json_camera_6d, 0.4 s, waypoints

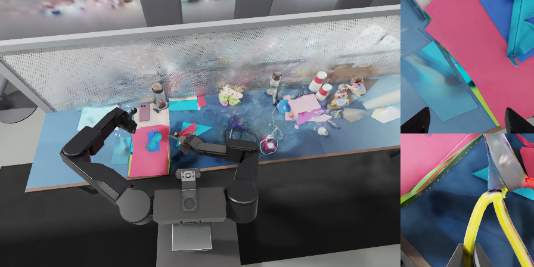R -98 81 1299, -32 21 92, 59 -72 37, 9. L -426 -21 1310, 2 48 88, 88 40 -23, 64. Camera 1314, -2 -48 -88
{"right": {"position": [-0.098, 0.081, 1.299], "rotation": [-0.744, -0.660, -0.106, 0.587, -0.721, 0.369], "gripper": 0.009}, "left": {"position": [-0.426, -0.021, 1.310], "rotation": [0.466, -0.781, 0.415, 0.885, 0.403, -0.234], "gripper": 0.064}}

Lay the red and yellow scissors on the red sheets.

{"right": {"position": [-0.218, 0.169, 1.320], "rotation": [-0.665, -0.703, -0.253, 0.604, -0.705, 0.371], "gripper": 0.000}, "left": {"position": [-0.426, -0.022, 1.310], "rotation": [0.465, -0.782, 0.416, 0.885, 0.402, -0.233], "gripper": 0.064}}
